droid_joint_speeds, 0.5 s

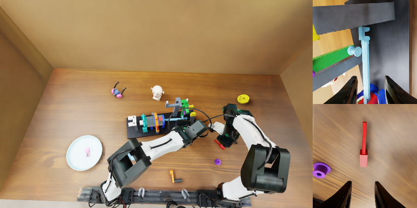R joints -7 98 64 -65 12 -49, 247 -313 69, -19 -18 -96, 67 -74 0, 29. L joints -54 115 80 -28 -33 47, 338 -81 90, 66 -1 -75, -75 4 -66, 33. Camera 12 40 895, 49 1 -87, 3 -100 0

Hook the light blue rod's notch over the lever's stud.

[0.00, 0.00, 0.00, 0.00, 0.00, 0.00, 0.68, 0.01, 0.02, -0.01, 0.05, 0.00, 0.02, 0.65]
